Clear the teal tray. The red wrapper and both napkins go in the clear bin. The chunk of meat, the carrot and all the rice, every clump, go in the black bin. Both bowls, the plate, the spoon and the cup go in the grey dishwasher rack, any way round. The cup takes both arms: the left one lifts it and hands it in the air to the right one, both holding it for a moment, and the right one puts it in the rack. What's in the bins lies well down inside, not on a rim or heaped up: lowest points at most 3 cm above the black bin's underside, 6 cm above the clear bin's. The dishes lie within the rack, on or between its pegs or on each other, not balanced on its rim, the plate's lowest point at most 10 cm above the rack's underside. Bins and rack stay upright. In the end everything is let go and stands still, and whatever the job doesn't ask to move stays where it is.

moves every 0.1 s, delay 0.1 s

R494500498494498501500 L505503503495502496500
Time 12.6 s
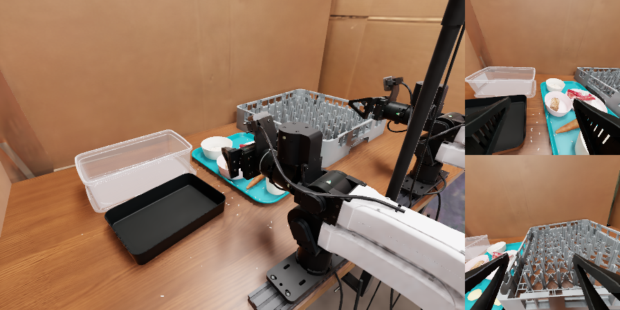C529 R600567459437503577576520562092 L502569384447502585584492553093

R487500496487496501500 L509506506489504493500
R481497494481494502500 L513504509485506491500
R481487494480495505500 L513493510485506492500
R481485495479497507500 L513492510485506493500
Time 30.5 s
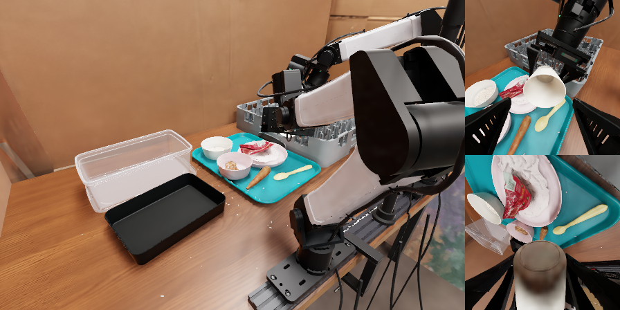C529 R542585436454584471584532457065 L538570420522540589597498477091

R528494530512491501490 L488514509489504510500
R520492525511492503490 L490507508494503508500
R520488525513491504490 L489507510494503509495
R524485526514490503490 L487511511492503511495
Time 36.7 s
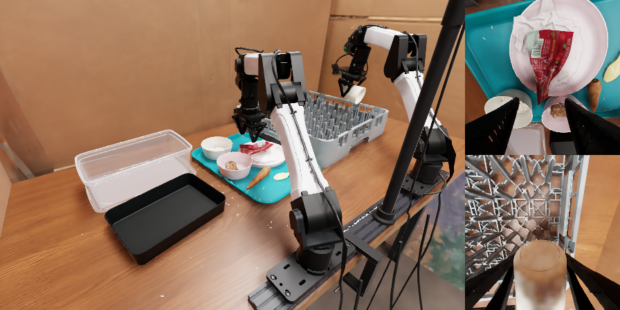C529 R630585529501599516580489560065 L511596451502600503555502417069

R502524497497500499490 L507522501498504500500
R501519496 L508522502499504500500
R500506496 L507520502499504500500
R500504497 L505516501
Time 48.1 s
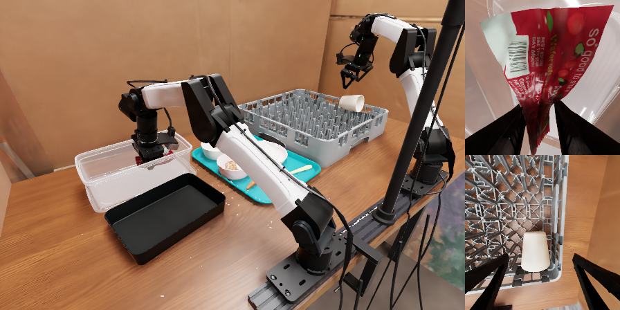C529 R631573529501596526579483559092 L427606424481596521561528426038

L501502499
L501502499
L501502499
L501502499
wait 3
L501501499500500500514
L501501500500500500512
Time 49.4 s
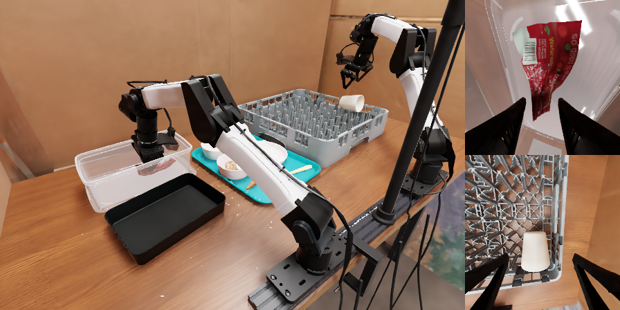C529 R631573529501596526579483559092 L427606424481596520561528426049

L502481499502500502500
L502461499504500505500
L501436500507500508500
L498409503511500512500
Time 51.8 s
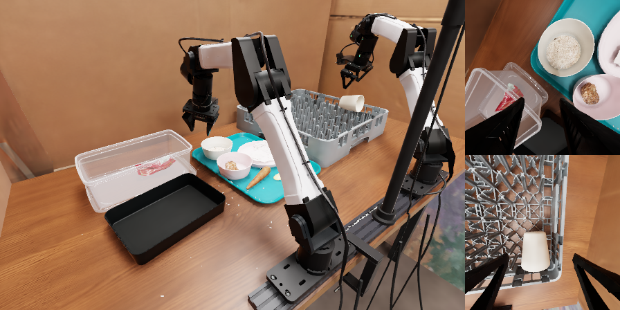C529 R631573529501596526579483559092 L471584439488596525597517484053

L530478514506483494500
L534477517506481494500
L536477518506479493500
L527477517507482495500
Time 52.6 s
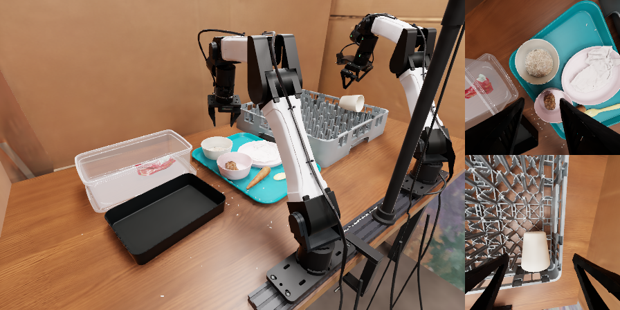C529 R631573529501596526579483559092 L491580446492597524598504517053

L535502518501480491500
L529501515501482492500
L532503517501482492500
L534505519501480493500
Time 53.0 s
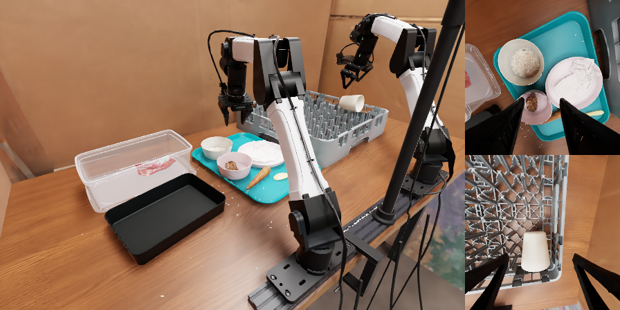C529 R631573529501596526579483559092 L500581450495597522594498533053

L532506517501482493500
L535512517500482493500
L535515517499481494500
L535517518499481494500
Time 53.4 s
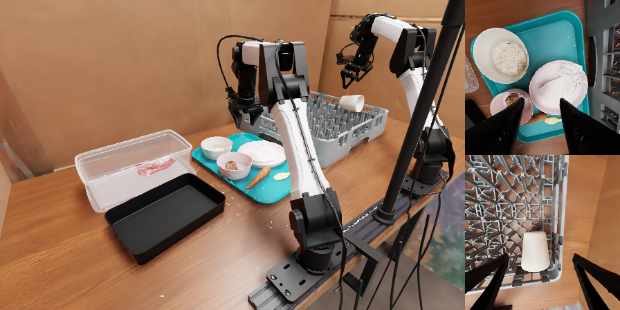C529 R631573529501596526579483559092 L510586453497598519588493547053

L536520519500481494500
L533518518501482495500
L529516516501484495500
L526515512499486496500
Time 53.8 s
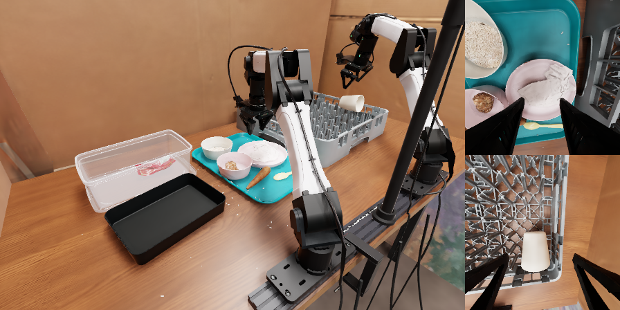C529 R631573529501596526579483559092 L520593458499599517579491561053

L519511510499489497500
L516507511501491497500
L515503511502492498500
L514502511502493498500
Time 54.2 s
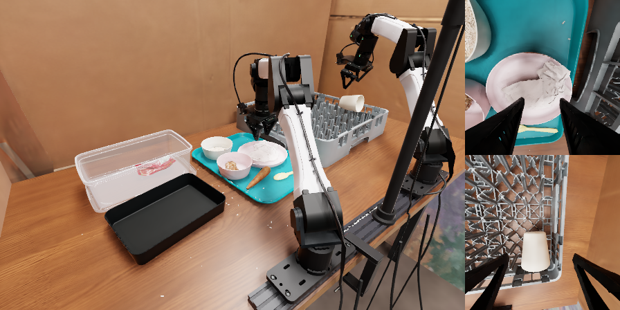C529 R631573529501596526579483559092 L525598459500599514572491569053

L515503511502494498500
L514503511502495498500
L513501511502496498500
L512500511503496498500
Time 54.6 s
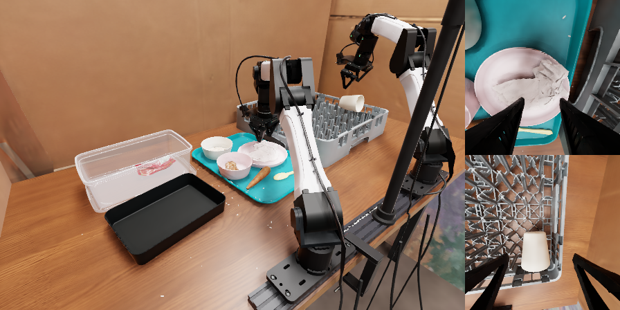C529 R631573529501596526579483559092 L528601460500599513569491572053

L512501510502496498500
L511500508502497499500
L509499507502498499500
L508498506
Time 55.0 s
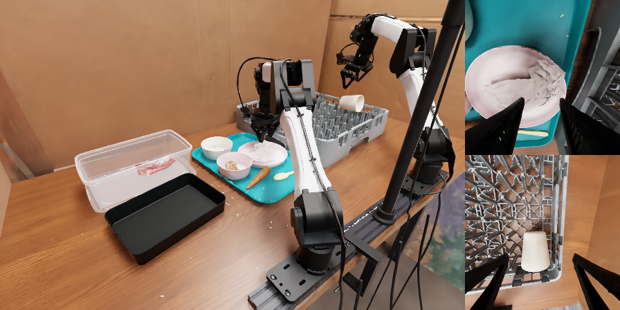C529 R631573529501596526579483559092 L529602461501599513566490574053

L507497506
L507497506
L507497506
L506497506
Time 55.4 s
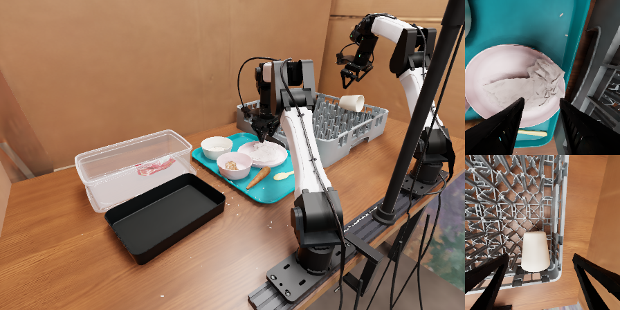C529 R631573529501596526579483559092 L530602461501599513566489574053

L503498504
L501499502
hold
hold
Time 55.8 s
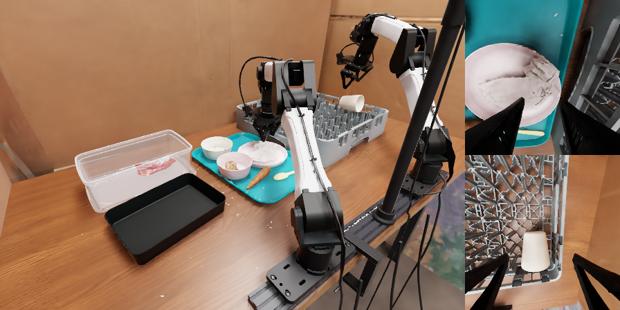C529 R631573529501596526579483559092 L531601462501599515566488575053

L501510503501502500500
L502517504502503500500
L503523500499504501500
L503525491496504501500
L502522492497504501500
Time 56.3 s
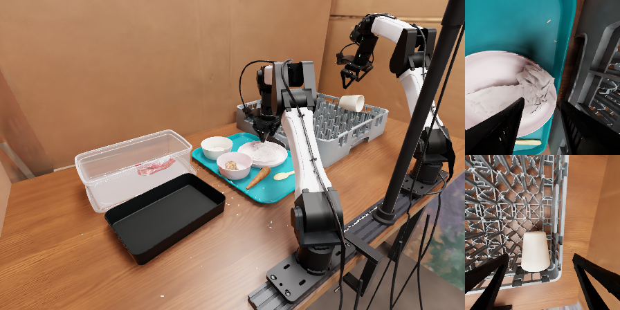C529 R631573529501596526579483559092 L531604466501598520566484574053

L501520490496503500500
L500515491496503500500
L500512492497503501500
L500515492497503501500
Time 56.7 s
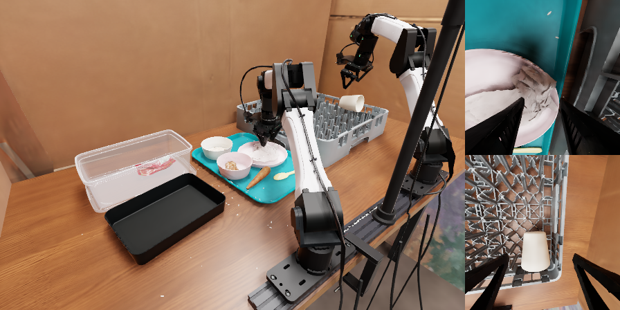C529 R631573529501596526579483559092 L532608466502598520566484573053

L500517491496503501500
L500516490496503501500
L500516490496502500500
L500515489495502500500
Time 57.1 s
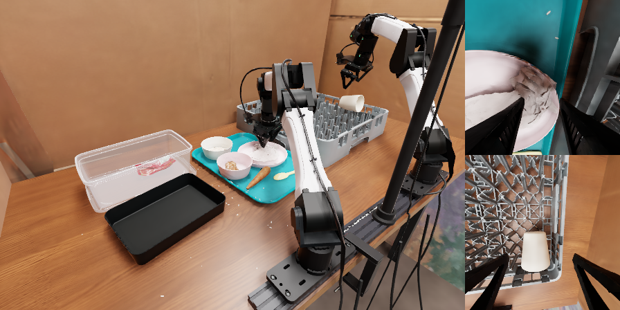C529 R631573529501596526579483559092 L532610466502598520567484573054

L500514489495502501500
L500514489496502501500
L500514489495502501500
L500514489495502500500
L500512490496502500500
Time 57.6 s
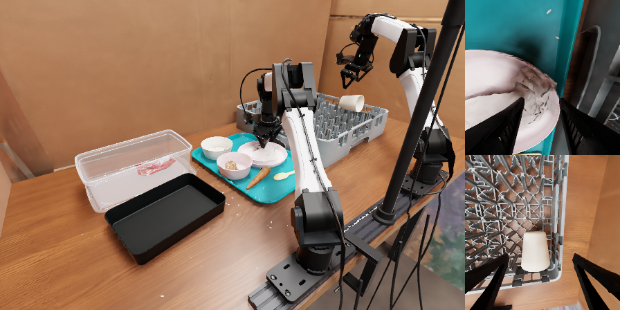C529 R631573529501596526579483559092 L532610466501598520567484573054

L500512490496502500500
L500512490495502500500
L500511490495502500500
L500511490496502500500
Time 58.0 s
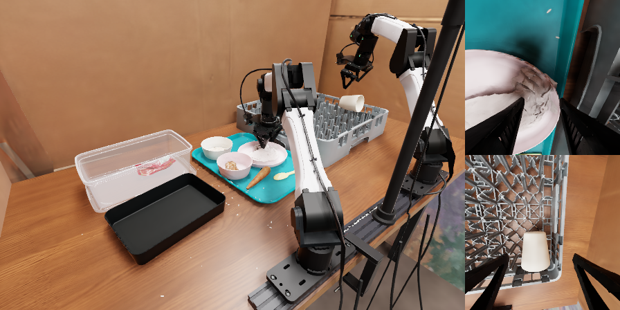C529 R631573529501596526579483559092 L532610466502598520567484573054

L500511490496502501500
L500511490495502500500
L500511490495502500500
L500511490496502500500
L500511490496502500500
L500501494496503501500
L500492498497503501500
L500491494497503501500
L500493490498503501500
L500497487498503500500
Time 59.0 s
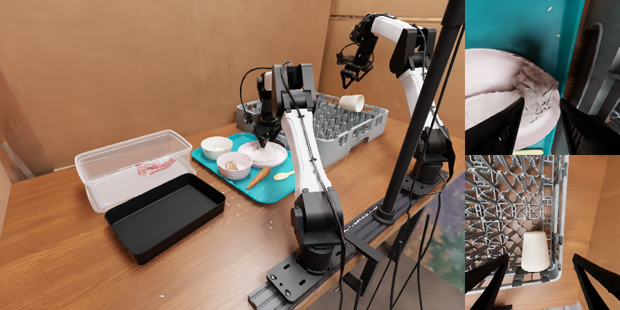C529 R631573529501596526579483559092 L532610466502598518568486572054

L500499484497502500500
L499496488498502501500
L498491496
L498493498
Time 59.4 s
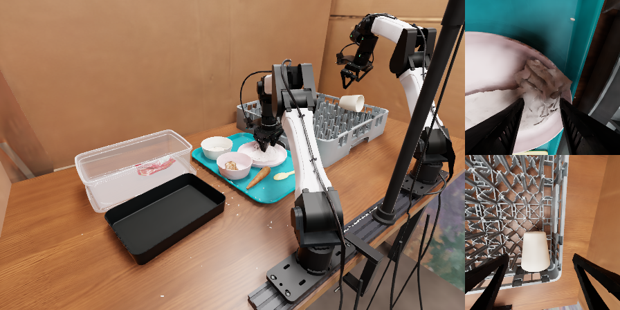C529 R631573529501596526579483559092 L532613462502599514568488572054

L499495499
L499498500
L499500501
L499501501
hold
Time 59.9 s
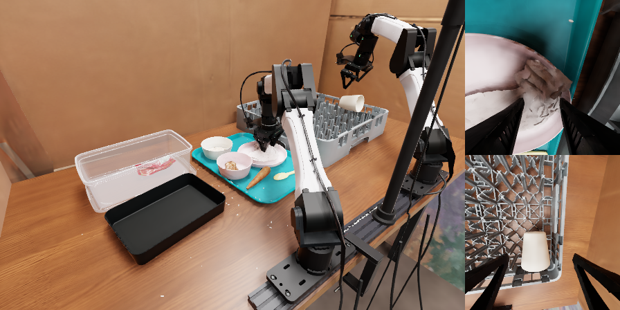C529 R631573529501596526579483559092 L532613463502599515568488572054

hold
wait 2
L499501500500502500460
L499501499500501500460
L499502498499500500467
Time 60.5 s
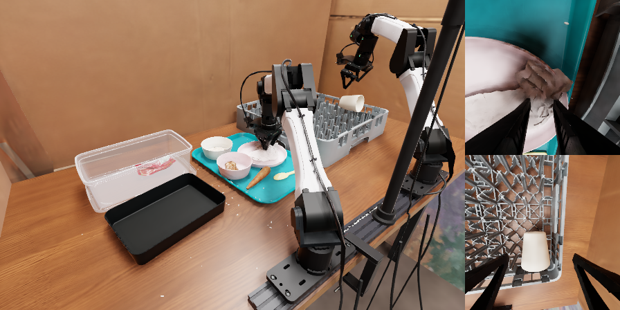C529 R631573529501596526579483559092 L533613464503599516569487571025

L497502496498500501484
L497501497499500501488
L497501497499499501488
L498501497499499501488
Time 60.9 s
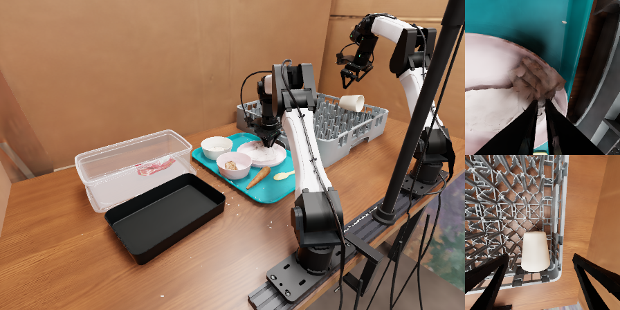C529 R631573529501596526579483559092 L533613464503599516570487570013

L498491498
L498480498
L499463501502499500490
L499447509507499500490
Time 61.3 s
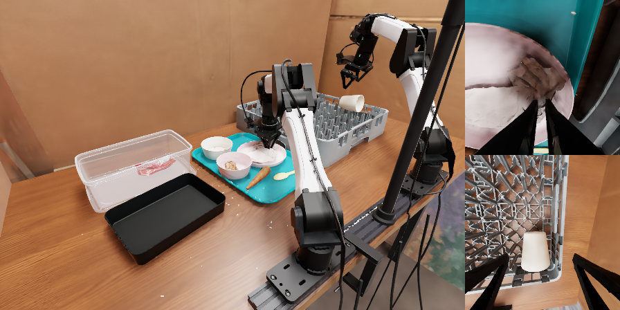C529 R631573529501596526579483559092 L533612461502599511570490571013

L499443513511499500490
L500443514512499500490
L500451511510500500490
L500455513511499500490
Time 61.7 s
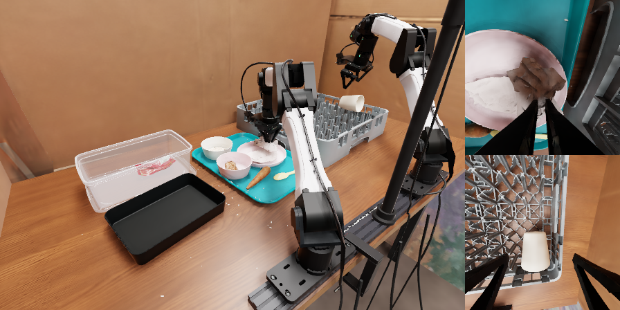C529 R631573529501596526579483559092 L533605461502599511570491571013

L500461512510499500490
L500464510509499500490
L500465510510499500490
L500467510509499500490
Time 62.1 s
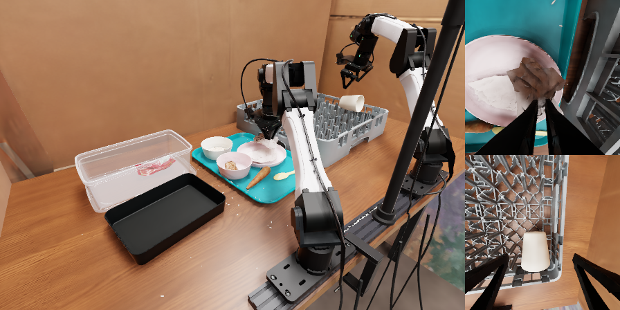C529 R631573529501596526579483559092 L532603461502599513570490571013

L501471507508500500490
L501480506505500500490
L501492502
hold
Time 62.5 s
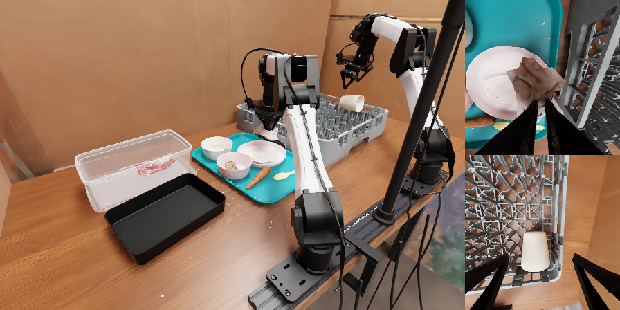C529 R631573529501596526579483559092 L532594464502598520570484570013

L500504499
L500504499
L501504499
L501504500
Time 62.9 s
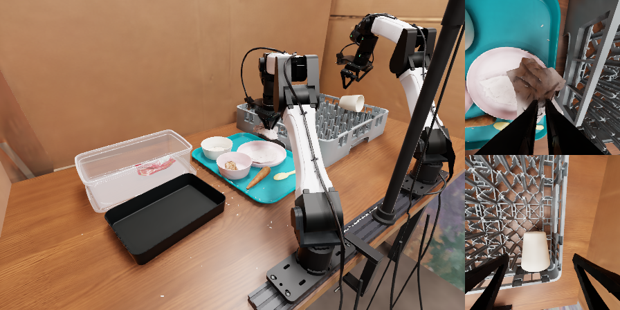C529 R631573529501596526579483559092 L532594464502598521570484570013

L501504500
L500504500
L500504500
L500504500
L501504500
L501504500
L500504499
L484493493501505502490
L470481486502510505490
L455468478503517507490
L443451477507521509490
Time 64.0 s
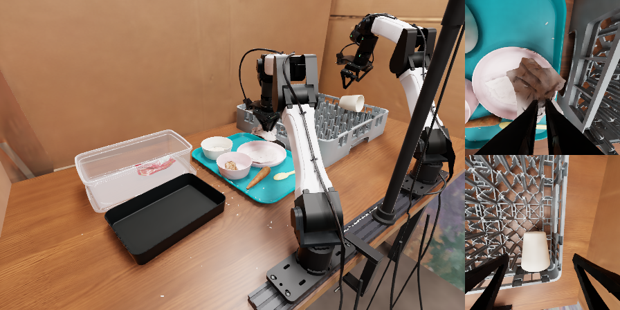C529 R631573529501596526579483559092 L529594461501598518573486567012

L447448478508522510490
L456457478506521510490
L464468478504521510490
L474481482501517508490
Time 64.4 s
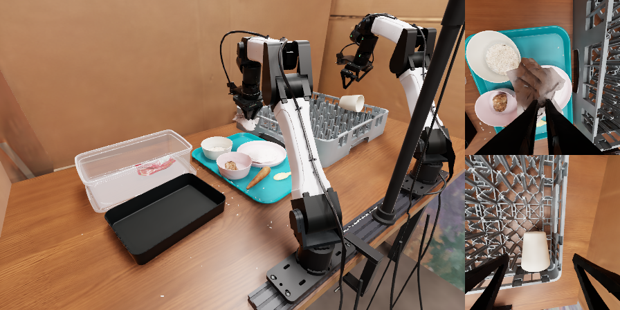C529 R631573529501596526579483559092 L511580457498596527584487553012

L471483480501517508490
L467481479501517509490
L462478478502518511490
L459478477503519512490
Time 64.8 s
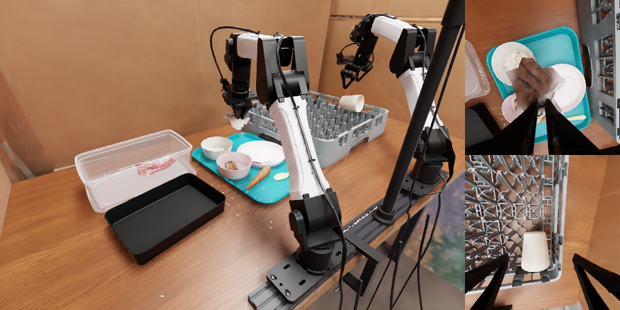C529 R631573529501596526579483559092 L502578452496596528591492541012

L459482477502521513490
L462485479502520513490
L461488479501520513490
L461490478501521514490
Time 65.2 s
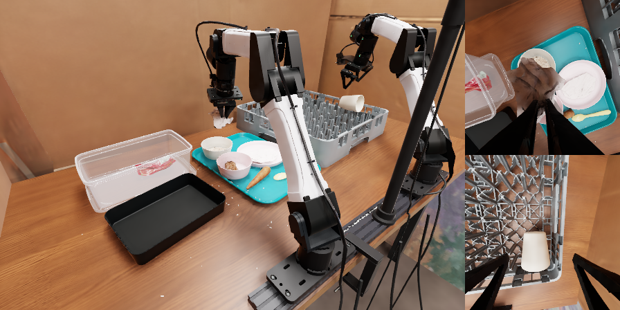C529 R631573529501596526579483559092 L488575446492595531597500526012

L464490480501519513490
L463490478500520514490
L462490479499520515490
L466490480499519514490
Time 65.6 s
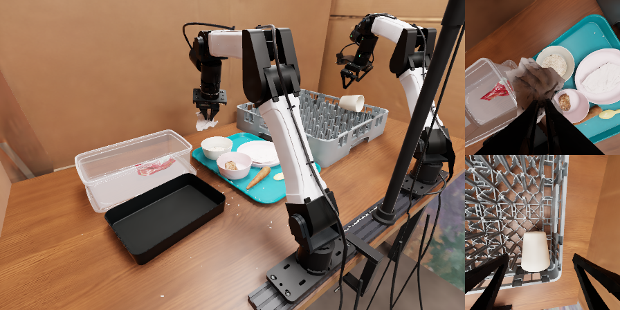C529 R631573529501596526579483559092 L476574441487593533599510510012

L465490479498519514490
L463490478498520515490
L466490480498518514490
L466490478497518514490
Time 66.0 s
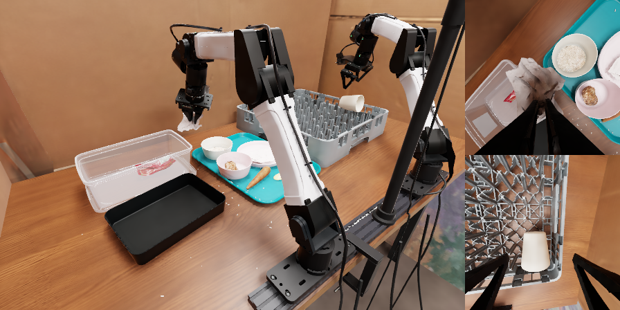C529 R631573529501596526579483559092 L464574436482592535598521494012

L465490479496519515490
L468491481496517514490
L466493480495517514490
L463495481495518515490
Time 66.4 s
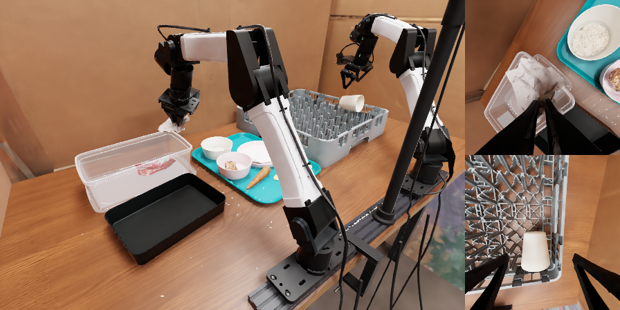C529 R631573529501596526579483559092 L453573431476591535593532479012

L464495483495517514490
L462499481494517513490
L460502482493517514490
L460505485493516513490
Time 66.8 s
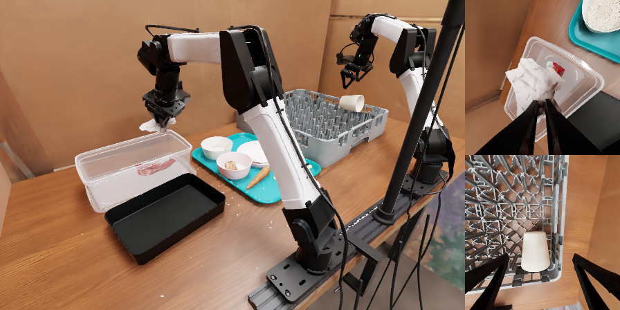C529 R631573529501596526579483559092 L441571425470589535584542466012

L460509483491516512490
L459509483490516512490
L458508483491516513490
L457510482491516513490
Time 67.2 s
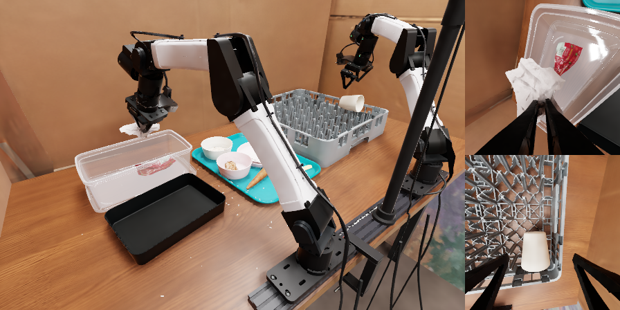C529 R631573529501596526579483559092 L429573420465587534573548452012

L457513482490515512490
L457515482489515511490
L470512487492511509490
L477521490492510506490
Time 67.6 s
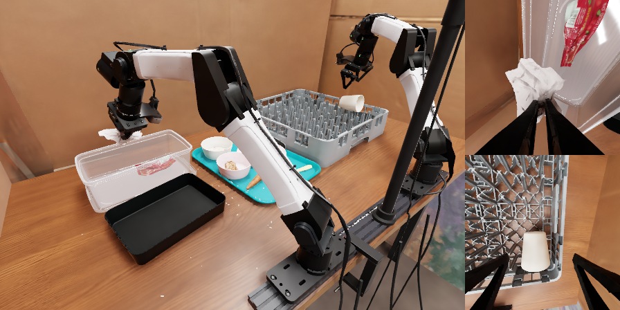C529 R631573529501596526579483559092 L416577415460586532561551440012

L481529493493509503490
L480542493492508501490
L483549493493505499490
L489545495494504498490
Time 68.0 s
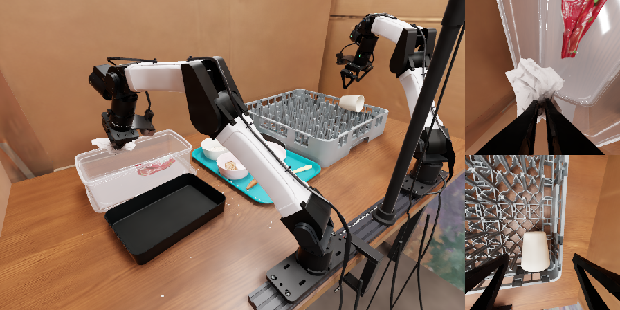C529 R631573529501596526579483559093 L411586413460587530555549432012

L493536497495503498490
L495531498496502498490
L494526498497501499490
L494521498
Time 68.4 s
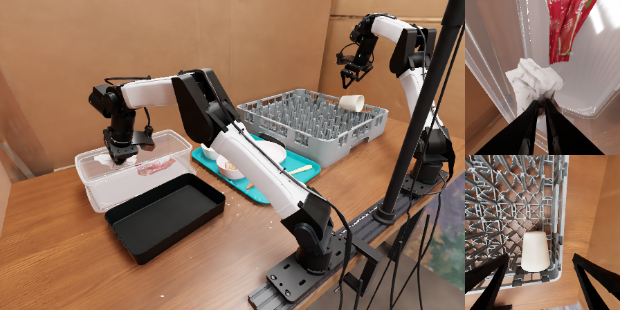C529 R631573529501596526579483559093 L410597413464590526556543429012

L494516499498501500490
L496516498
L497518497498501499490
L498517496497501498490
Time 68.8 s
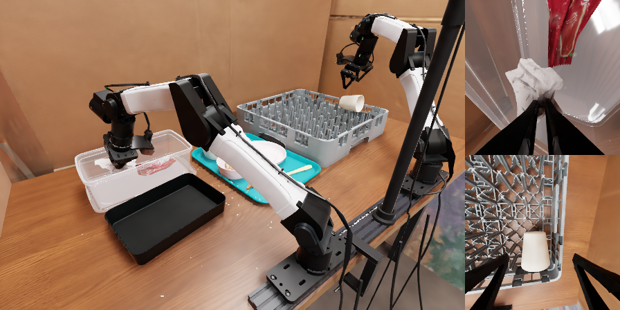C529 R631573529501596526579483559093 L408601414464590526556543429012

L498516497
L497517497
L498514496
L498510497
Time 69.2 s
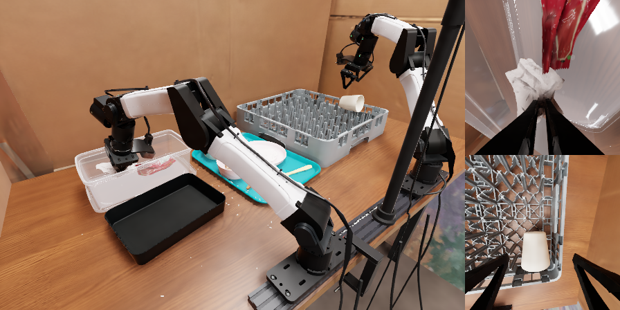C529 R631573529501596526579483559093 L408604414466591525557541429012

L498508497
L498508497
L498508497
L498508497
L499508496
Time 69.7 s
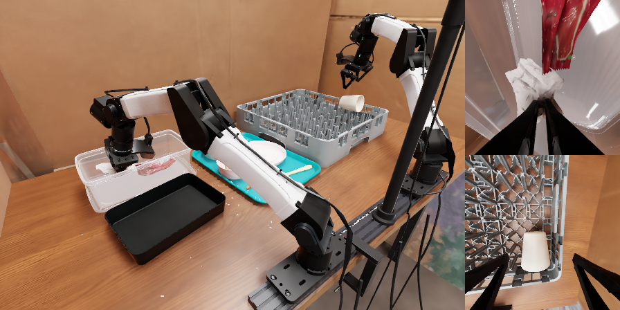C529 R631573529501596526579483559093 L408604414465590525556542428012

L500508496
L500507496
L501505497
L501504498
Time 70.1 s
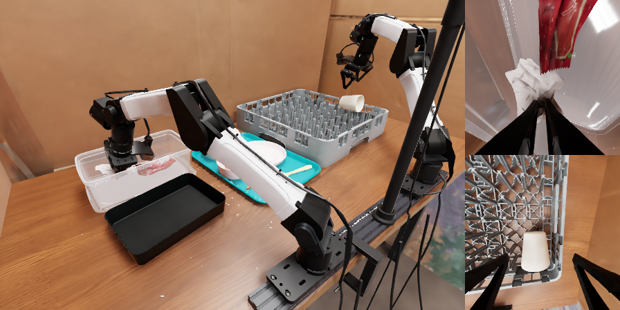C529 R631573529501596526579483559093 L407605413465590525555541428012

L501503499
L501502500
hold
hold
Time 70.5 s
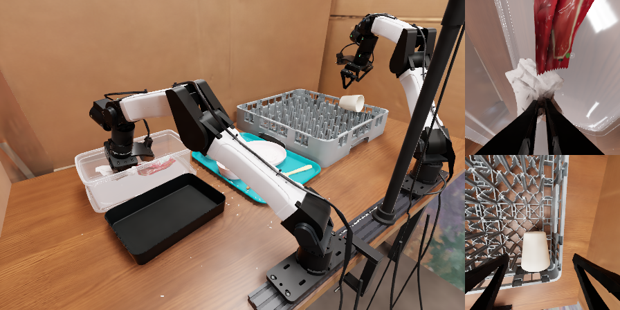C529 R631573529501596526579483559093 L408606413466591524556541427012

hold
L501500500500500499535
L501500500500500499535
L500499500500500500523
L499497501
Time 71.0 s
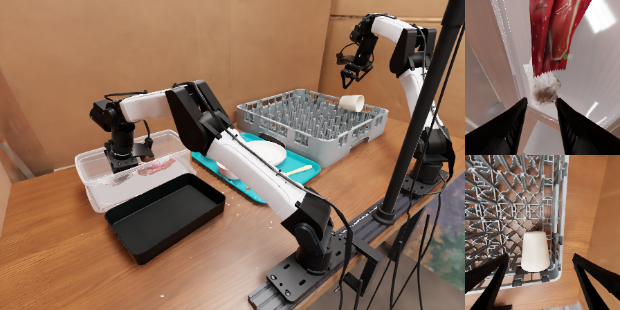C529 R631573529501596526579483559093 L408607413467591524556540427045

L499496501
L499496501
L500478500502500503500
L501459499503500505500
L503438499505500507500
L502414500507500511500
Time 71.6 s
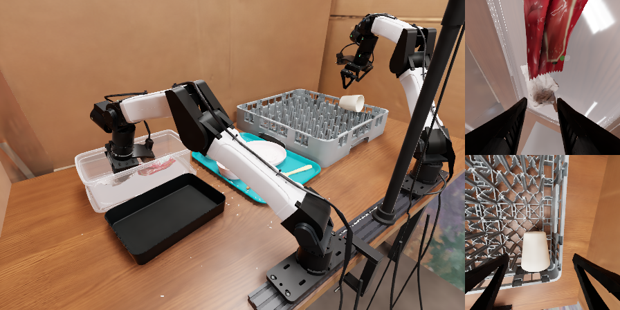C529 R631573529501596526579483559093 L409607412467592523556539427046

L500422501507500510500
L514429504506500507500
L529439508505500503500
L540451513505500499510
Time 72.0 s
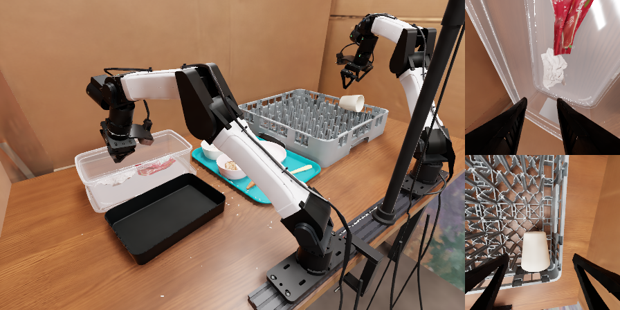C529 R631573529501596526579483559093 L410589411462588527554545429046

L545458518506499498510
L549468523505500496505
L537477518504500497500
L536480516504499496507
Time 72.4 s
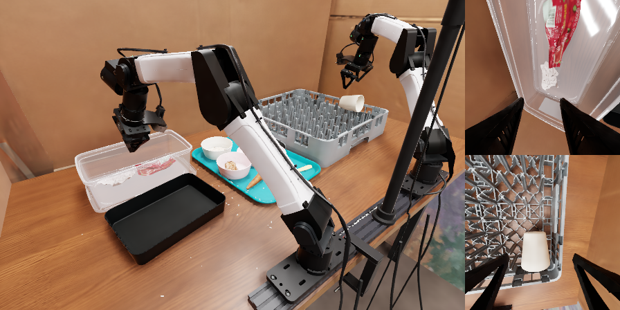C529 R631573529501596526579483559093 L422581415465589528555544429055

L540481515504498495507
L547478517504498494500
L536476517505499497500
L536476516505499497508
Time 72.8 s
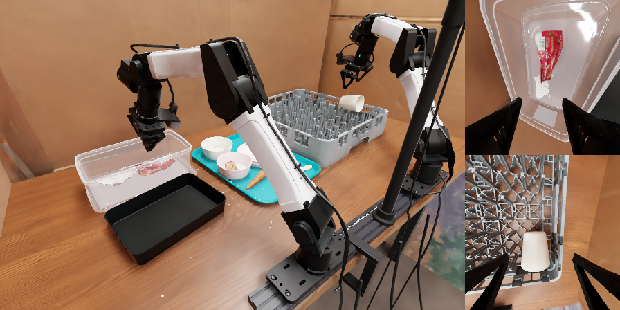C529 R631573529501596526579483559093 L433581418472592527559539429061

L541479515504499496508
L548481516503499494500
L538480516504499496500
L538480515504498496508
